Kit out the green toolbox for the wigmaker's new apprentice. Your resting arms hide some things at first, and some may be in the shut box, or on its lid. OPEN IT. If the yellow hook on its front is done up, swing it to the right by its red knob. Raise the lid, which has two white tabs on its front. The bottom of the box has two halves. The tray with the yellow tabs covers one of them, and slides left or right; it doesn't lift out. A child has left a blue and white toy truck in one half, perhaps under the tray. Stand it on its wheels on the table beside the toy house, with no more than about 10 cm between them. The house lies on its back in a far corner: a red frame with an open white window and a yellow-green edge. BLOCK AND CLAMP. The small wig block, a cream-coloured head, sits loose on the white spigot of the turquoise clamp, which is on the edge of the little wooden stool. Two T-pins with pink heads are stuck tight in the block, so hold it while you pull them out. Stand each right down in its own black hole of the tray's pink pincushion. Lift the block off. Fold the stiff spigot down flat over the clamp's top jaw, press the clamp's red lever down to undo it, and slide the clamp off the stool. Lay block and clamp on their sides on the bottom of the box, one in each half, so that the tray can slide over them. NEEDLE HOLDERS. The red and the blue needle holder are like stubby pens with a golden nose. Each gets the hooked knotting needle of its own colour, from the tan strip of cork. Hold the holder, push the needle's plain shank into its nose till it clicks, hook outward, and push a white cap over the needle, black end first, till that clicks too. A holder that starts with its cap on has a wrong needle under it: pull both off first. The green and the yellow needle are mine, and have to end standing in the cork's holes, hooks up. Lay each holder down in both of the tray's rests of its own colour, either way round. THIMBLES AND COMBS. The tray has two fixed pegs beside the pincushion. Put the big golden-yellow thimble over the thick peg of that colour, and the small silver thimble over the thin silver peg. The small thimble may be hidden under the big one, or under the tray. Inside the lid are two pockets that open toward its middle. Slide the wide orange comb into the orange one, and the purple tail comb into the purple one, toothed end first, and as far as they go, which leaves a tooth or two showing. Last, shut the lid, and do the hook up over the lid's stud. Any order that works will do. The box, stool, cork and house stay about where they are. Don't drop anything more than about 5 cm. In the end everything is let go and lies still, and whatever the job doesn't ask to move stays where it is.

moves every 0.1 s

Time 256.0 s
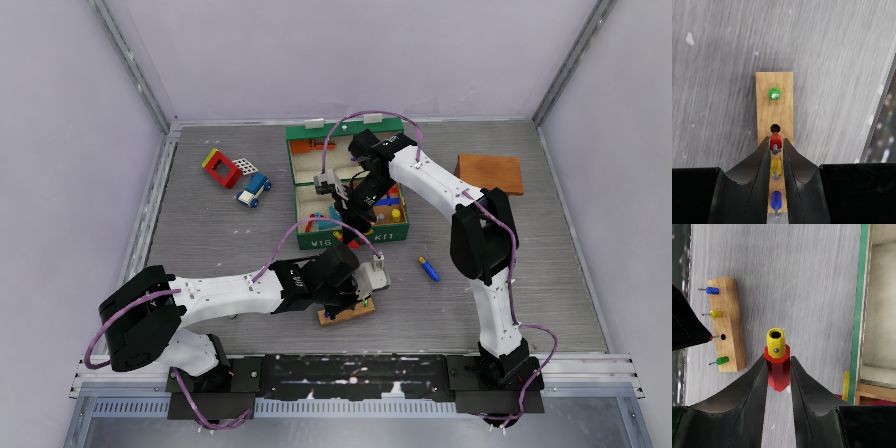C560 R500708358435566461486540591016 L504722324558579519531500405008

L504490502
L505489503
L505489503
L504491503
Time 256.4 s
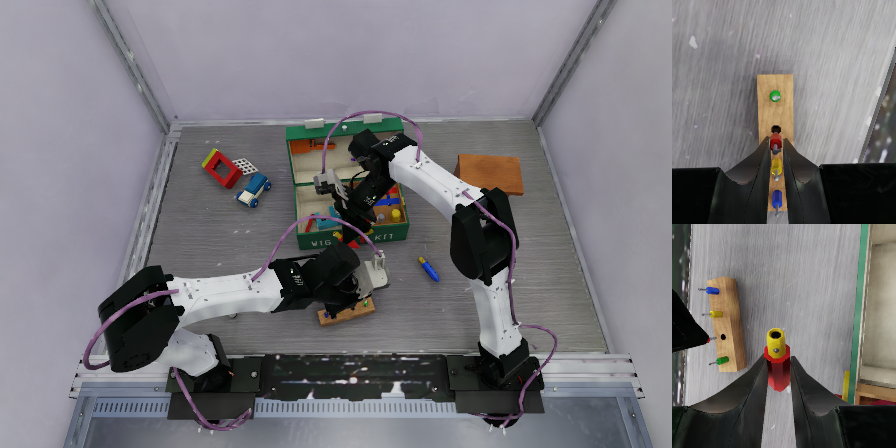C560 R500708358435566461486540591016 L505720324559578519531500405008

L502495501
hold
hold
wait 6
L495494501498497498493
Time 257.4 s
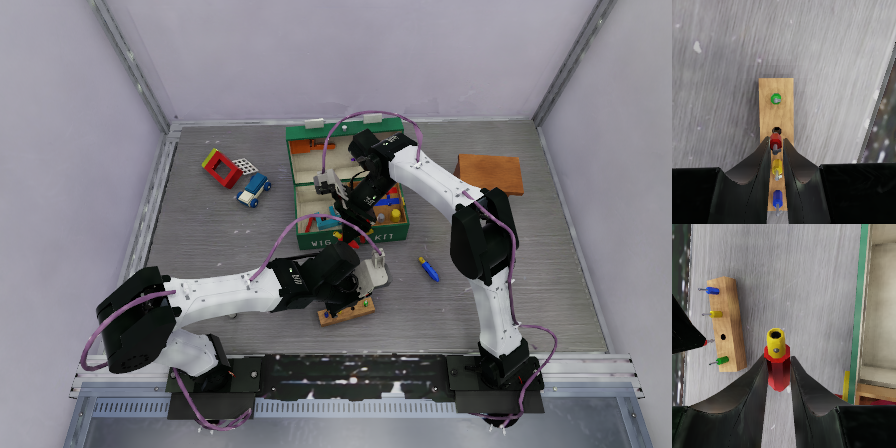C560 R500708358435566461486540591016 L505719325560578519531500405008

L490486502497495496493
L485479502495494494493
L482475503493492492493
L479476501491492492493
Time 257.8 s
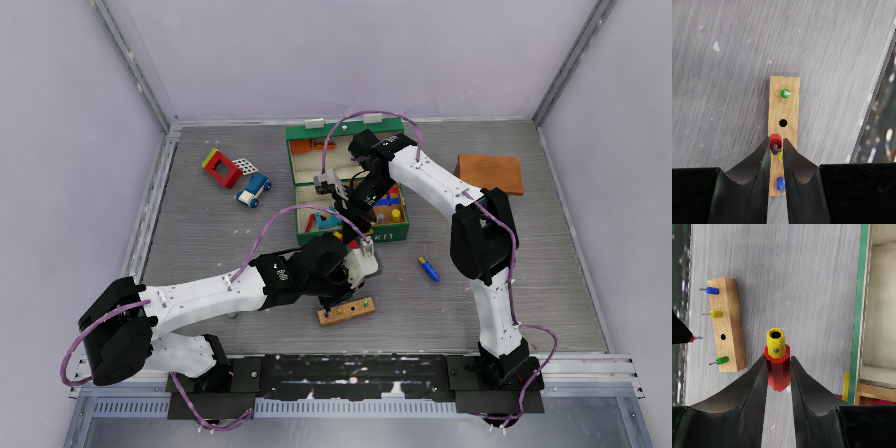C560 R500708358435566461486540591016 L502711326564573522538495407008

L478478497490492492493
L475473495487491490493
L472467495486489487493
L466456498481484479493
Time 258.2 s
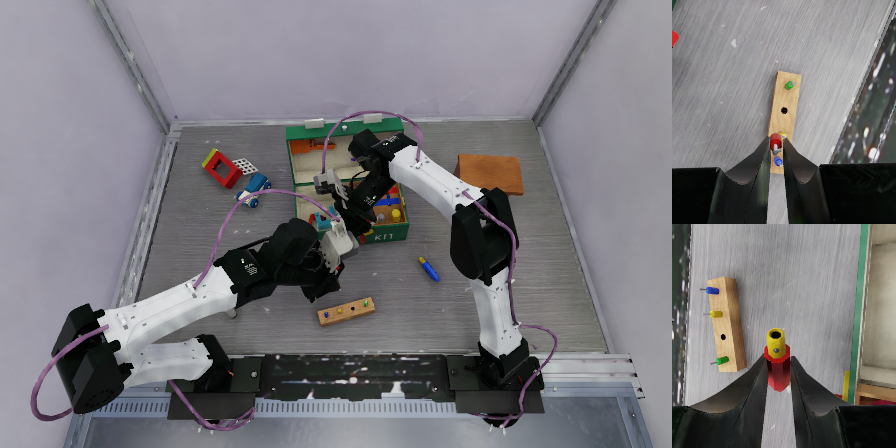C560 R500708358435566461486540591016 L495700328571566525547483414008

L462447499478480472493
L467458505477480468493
L475474508477484468493
L488499515479490472493
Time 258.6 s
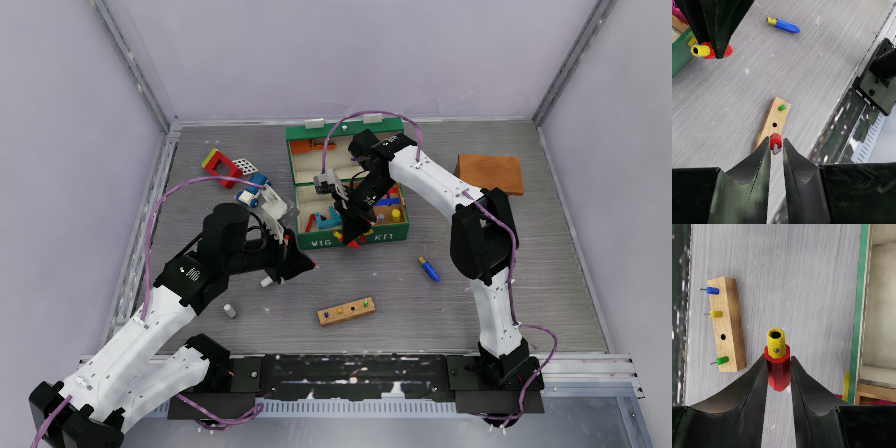C560 R500708358435566461486540591016 L482684333581545538557455432008

L496513524482494475493
L503516535488498480493
L507513544494500482493
L509509544499502487493
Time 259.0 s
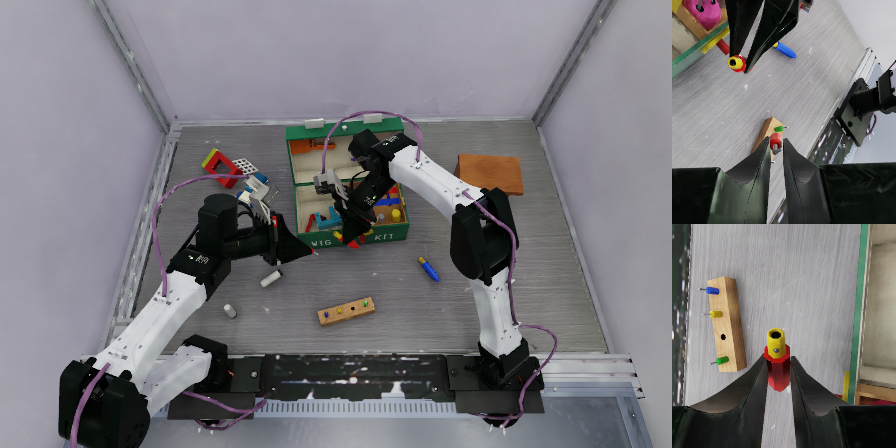C560 R500708358435566461486540591016 L481690345584537538553435446008

L509509539502502490493
L508505529504502493493
L507500525505502494493
L505500522505502496493
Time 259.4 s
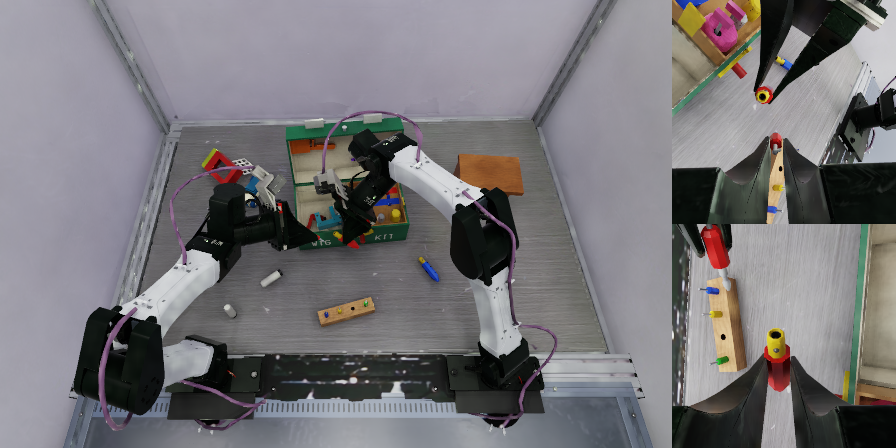C560 R500708358435566461486540591016 L484694353586534537550431447008

L504499521504502497493
L504497520505502497493
L504497519505502497493
L502498514504502498493
